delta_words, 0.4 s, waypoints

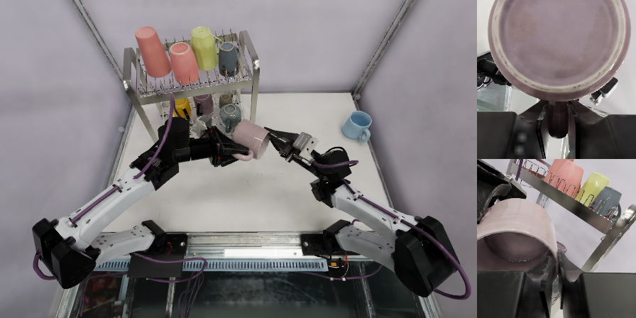R 71 518 388, -81 -38 44, 58 -44 69, 6. L 1 526 326, 91 25 32, 16 -95 26, 16. Camera 848, -2 87 50, 100 2 0

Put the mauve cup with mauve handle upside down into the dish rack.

R left 1 up 1 near 2 ccw 1 open 25 L down 2 away 1 tipaway 0 close 16
